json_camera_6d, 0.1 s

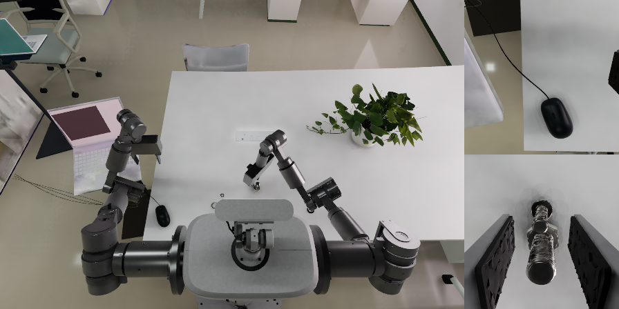R 111 130 1303, -8 50 86, 65 -63 43, 33. L -387 30 1199, -1 53 85, 100 -2 3, 94. Camera 1249, 0 -52 -85
{"right": {"position": [0.111, 0.130, 1.303], "rotation": [-0.754, -0.595, 0.280, 0.652, -0.626, 0.428], "gripper": 0.033}, "left": {"position": [-0.387, 0.030, 1.199], "rotation": [-0.034, -0.850, 0.525, 0.999, -0.024, 0.025], "gripper": 0.094}}

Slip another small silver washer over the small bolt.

{"right": {"position": [0.095, 0.124, 1.278], "rotation": [-0.752, -0.598, 0.278, 0.654, -0.622, 0.430], "gripper": 0.033}, "left": {"position": [-0.387, 0.030, 1.199], "rotation": [-0.033, -0.851, 0.525, 0.999, -0.024, 0.025], "gripper": 0.094}}
